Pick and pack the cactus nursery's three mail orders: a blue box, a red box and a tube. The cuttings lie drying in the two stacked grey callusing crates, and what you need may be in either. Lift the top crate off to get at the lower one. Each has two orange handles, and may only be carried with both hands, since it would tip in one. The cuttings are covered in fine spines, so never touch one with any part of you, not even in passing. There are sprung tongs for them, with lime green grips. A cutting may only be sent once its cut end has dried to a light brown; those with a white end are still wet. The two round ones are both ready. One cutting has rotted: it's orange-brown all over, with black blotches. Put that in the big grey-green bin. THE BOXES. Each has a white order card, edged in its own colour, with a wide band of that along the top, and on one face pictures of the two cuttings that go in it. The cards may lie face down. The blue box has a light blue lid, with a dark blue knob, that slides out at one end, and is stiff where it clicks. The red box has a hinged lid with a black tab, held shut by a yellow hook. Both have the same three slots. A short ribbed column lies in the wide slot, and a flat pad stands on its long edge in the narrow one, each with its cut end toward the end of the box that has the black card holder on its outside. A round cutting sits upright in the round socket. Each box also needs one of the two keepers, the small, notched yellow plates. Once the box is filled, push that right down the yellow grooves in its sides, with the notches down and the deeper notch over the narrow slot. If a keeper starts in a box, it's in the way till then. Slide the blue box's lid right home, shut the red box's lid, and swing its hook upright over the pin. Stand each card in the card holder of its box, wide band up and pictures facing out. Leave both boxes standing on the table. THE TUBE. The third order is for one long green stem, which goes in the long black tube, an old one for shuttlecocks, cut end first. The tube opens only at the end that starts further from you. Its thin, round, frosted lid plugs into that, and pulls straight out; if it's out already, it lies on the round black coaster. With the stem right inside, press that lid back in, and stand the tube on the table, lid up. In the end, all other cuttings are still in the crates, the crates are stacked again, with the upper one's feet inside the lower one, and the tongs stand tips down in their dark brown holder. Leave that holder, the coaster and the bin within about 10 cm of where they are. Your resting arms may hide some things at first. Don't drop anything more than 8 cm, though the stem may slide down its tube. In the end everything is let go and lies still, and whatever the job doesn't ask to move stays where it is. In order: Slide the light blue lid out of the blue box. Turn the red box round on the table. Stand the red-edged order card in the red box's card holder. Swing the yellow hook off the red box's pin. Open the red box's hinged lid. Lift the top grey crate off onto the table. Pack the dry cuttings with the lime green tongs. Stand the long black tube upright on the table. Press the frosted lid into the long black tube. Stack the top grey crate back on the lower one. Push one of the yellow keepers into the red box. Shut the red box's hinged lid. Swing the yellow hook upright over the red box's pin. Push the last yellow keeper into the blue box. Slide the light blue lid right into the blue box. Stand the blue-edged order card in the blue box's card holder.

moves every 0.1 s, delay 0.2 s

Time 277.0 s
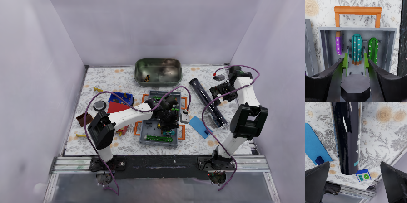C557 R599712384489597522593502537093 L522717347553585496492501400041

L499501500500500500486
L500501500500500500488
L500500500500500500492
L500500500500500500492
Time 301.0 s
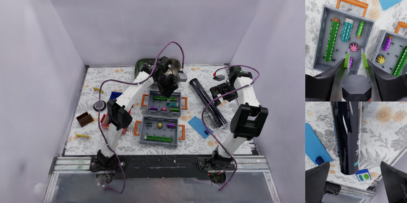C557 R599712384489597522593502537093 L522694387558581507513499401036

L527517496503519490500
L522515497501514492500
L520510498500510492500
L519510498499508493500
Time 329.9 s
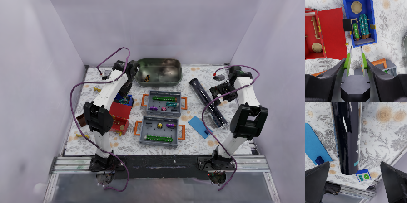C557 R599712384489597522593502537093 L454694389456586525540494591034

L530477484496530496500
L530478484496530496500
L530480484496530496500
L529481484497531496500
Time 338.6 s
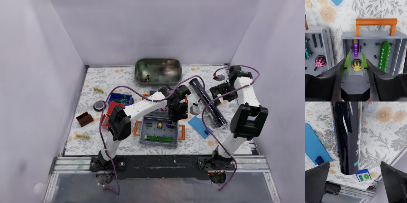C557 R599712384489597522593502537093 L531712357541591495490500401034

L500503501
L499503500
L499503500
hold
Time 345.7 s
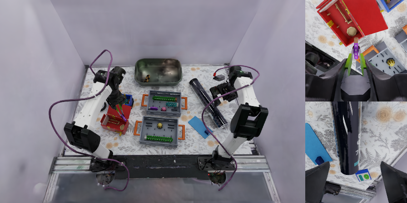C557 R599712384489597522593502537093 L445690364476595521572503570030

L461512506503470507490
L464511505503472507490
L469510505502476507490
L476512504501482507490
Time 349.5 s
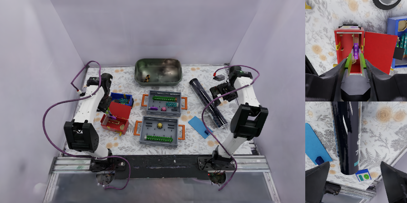C557 R599712384489597522593502537093 L427705367458591509528504596030

L500508500
L501508499
L501508499
L500508499
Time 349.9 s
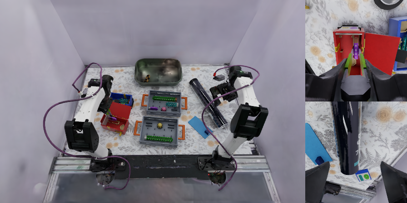C557 R599712384489597522593502537093 L427708367458591508528504596030

L500507499
L501506500
L501503499
hold
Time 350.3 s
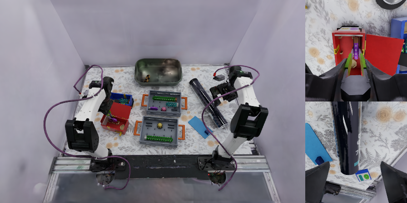C557 R599712384489597522593502537093 L427711367458591508528504596030

L501498499
L501497499
L500497498
L500497498
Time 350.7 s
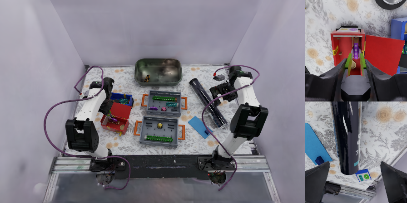C557 R599712384489597522593502537093 L427712367458591509528504596030

L500497498
L501498499
hold
hold
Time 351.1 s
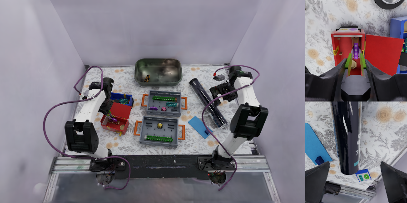C557 R599712384489597522593502537093 L427711367459590511530503595030

hold
L501504500
L501507499
L501510500
L501508501
L501507502
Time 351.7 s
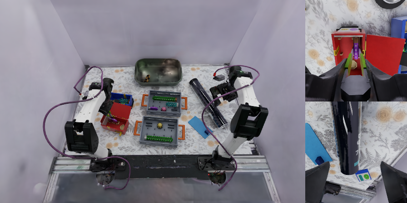C557 R599712384489597522593502537093 L427713366458590510530504595030

L501508501501501500490
L501509501
L501507501
L501503500
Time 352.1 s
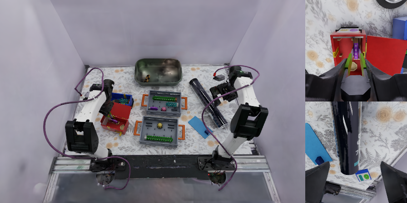C557 R599712384489597522593502537093 L427715367459590510530503595030

L501502500
L501502501
L501502501
L501502501
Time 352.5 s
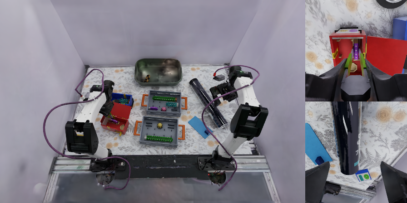C557 R599712384489597522593502537093 L427716366459590511531502595030

L501502501
L501502501
hold
hold
hold
L501501500500500500507
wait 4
L500499500500499500509
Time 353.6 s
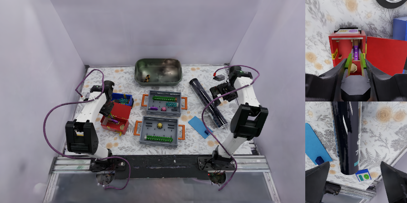C557 R599712384489597522593502537093 L427716367459590511531502595030

hold
hold
hold
hold
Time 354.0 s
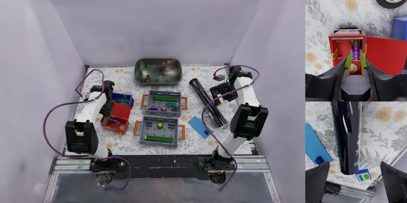C557 R599712384489597522593502537093 L427716367459590511531502595032

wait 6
L500498501
L500498501
L500498501
L499498501
L500499501
L500499501
hold
L499499501500500500509
hold
hold
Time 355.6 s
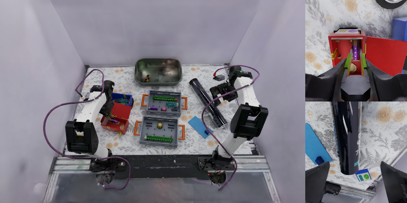C557 R599712384489597522593502537093 L427716367459590511530502595032

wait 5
L500495500
L500489500
L501478500
L501472499
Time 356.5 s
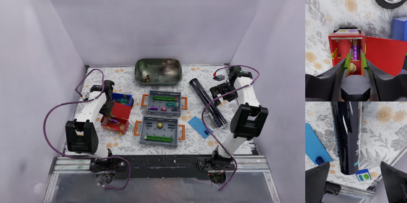C557 R599712384489597522593502537093 L427715367459590511530502595033

L500464498
L499459497
L499471496
L500485493
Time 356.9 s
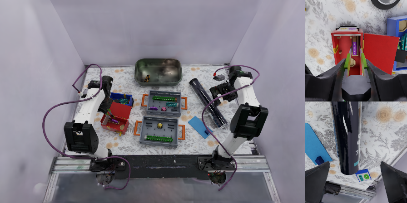C557 R599712384489597522593502537093 L427704368459590513530500595033

L500500490495501500500
L500503491496501500500
L499503495
L500502497
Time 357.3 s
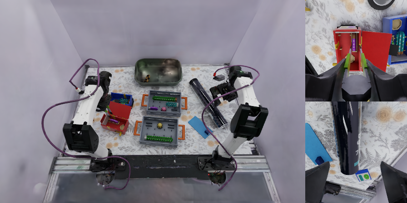C557 R599712384489597522593502537093 L427700368459590512530501595033

L500502497
L501502497
L500502497
L500502498
L500502498
L501502498
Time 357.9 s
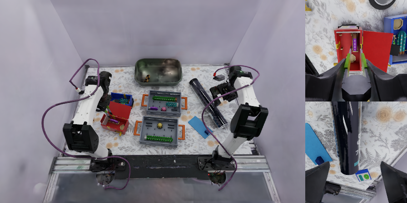C557 R599712384489597522593502537093 L427700367459590512531501595033

L501502498
hold
hold
hold
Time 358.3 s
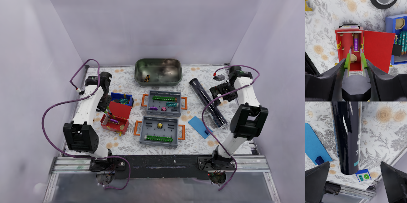C557 R599712384489597522593502537093 L427701367459590511531503595033

hold
L504487499499505499500
L509475499498510498500
L514471499497518497500
L518472500496523497500
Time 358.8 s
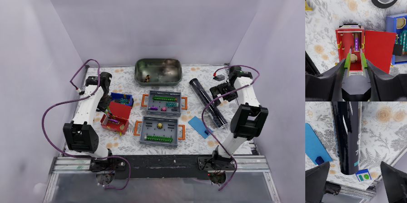C557 R599712384489597522593502537093 L427700366460591511533503594033

L522483498493527497500
L523487498492529497500
L522487499493529497500
L522488501494529496500
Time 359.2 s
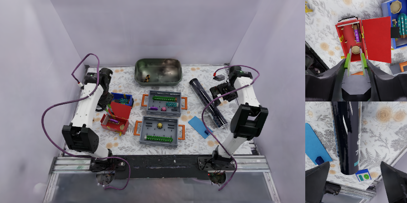C557 R599712384489597522593502537093 L432693365466593516553506584033

L522489501494530496500
L522491501494530496500
L523493502495530497500
L523495502495530497500
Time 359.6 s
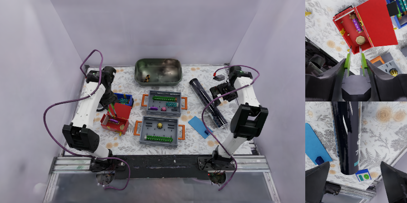C557 R599712384489597522593502537093 L438690364474595518574508566033

L523496502495530497500
L523496503496530496500
L523497503496530496500
L524497503497530496500
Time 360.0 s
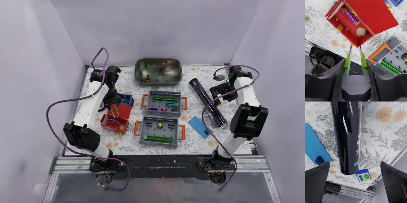C557 R599712384489597522593502537093 L444689363481596519590509543033

L524496504497530496500
L524496504498530496500
L524496504498530496500
L524497503498531496500
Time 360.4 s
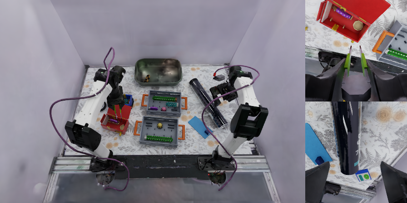C557 R599712384489597522593502537093 L449689363489598518598508516033

L525497504499531495500
L525497504499531495500
L526496504500530495500
L526496505500530494500
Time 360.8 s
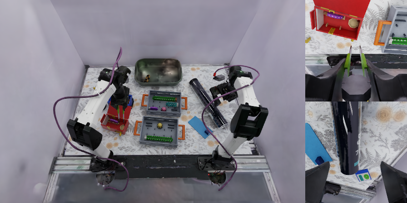C557 R599712384489597522593502537093 L455690361496598517599506487033

L527496505501530494500
L527497505501530494500
L527496505501531494500
L528496506502531493500
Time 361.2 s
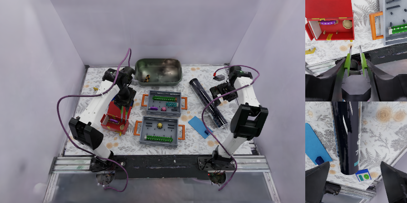C557 R599712384489597522593502537093 L460690361504599515592503460033

L528496506502531493500
L529497505502531492500
L530496505502531492500
L530496505503531491500
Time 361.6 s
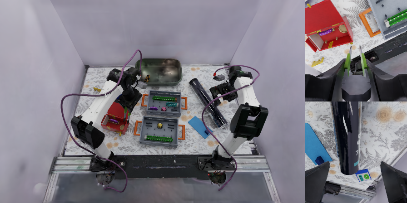C557 R599712384489597522593502537093 L466690360511599512577499436033

L531496506503530491500
L531496505503530491500
L532496506504530490500
L532497505504531490500
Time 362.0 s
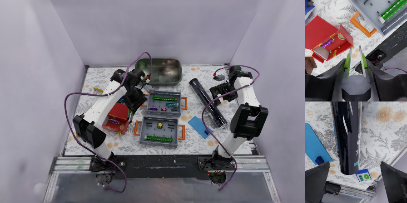C557 R599712384489597522593502537093 L472689359518598508556496418033

L532496504504531489500
L532496505504531489500
L534496505504531489500
L534496505505531488500
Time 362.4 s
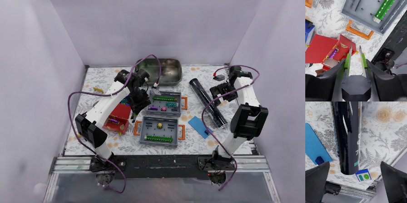C557 R599712384489597522593502537093 L478690358524597503531495405033

L534496504505531488500
L534495503505531487500
L534495503505530487500
L535495503505530487500
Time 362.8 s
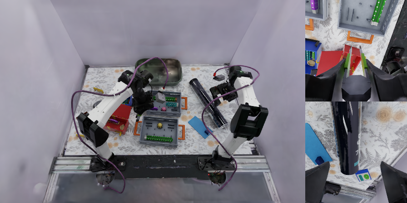C557 R599712384489597522593502537093 L484690357530595498504496400033

L536497502504531486514
L536498502504531486505
L536500501503531486500
L536502501502531487493
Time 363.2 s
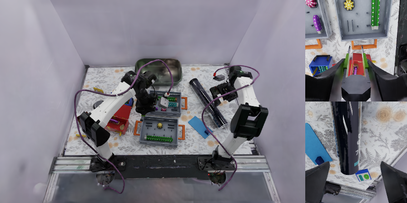C557 R599712384489597522593502537093 L490690357535593491477499403046

L537504500501531487500
L537506499500531487500
L535509497499531487500
L535509495498531487500
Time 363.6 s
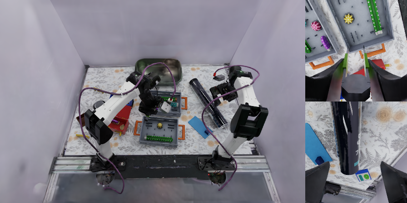C557 R599712384489597522593502537093 L497693357537591482451503413041

L534512496497529488500
L532513496496526489500
L528512496495521490500
L521511497494514493500
